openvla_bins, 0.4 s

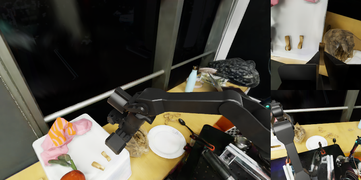R -48 186 536, -34 63 70, 55 -47 69, 6. Camera 698, 3 -83 -56

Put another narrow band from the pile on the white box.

99 169 145 127 124 123 0
